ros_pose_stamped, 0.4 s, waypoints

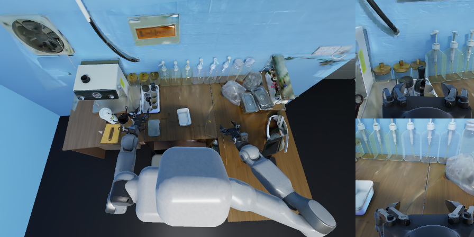R 416 -340 213, 79 21 -58, 25 -97 0, 89. L 516 252 225, 95 -13 -28, -14 -99 -2, 74. Camera 44 -6 1276, 35 1 -94, 1 -100 0
right_pose: {position: {x: 0.4161, y: -0.3403, z: 0.2128}, orientation: {x: -0.881, y: -0.113, z: -0.455, w: 0.060}}
right_gripper: {position: 0.0894}
left_pose: {position: {x: 0.5163, y: 0.2521, z: 0.2249}, orientation: {x: 0.798, y: -0.062, z: 0.599, w: 0.036}}
left_gripper: {position: 0.0736}

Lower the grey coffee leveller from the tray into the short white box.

left_pose: {position: {x: 0.6587, y: 0.2869, z: 0.1915}, orientation: {x: 0.858, y: -0.054, z: 0.510, w: 0.030}}
left_gripper: {position: 0.0730}
